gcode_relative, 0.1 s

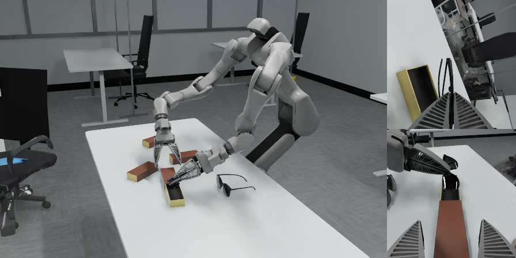R 526 92 82, 12 78 -61, 99 -15 -1, 106. L 538 273 99, 90 -9 -43, 37 -35 86, 4. Camera 983 1685 861, -32 -88 -34, -94 35 0

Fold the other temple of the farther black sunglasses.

T1 G91 G1 X-0.3 Y0.2 Z-0.2 A0.0 B0.0 C0.0 S107.6
T2 G91 G1 X-0.5 Y0.4 Z-1.3 A0.2 B-0.1 C-0.3 S0.0
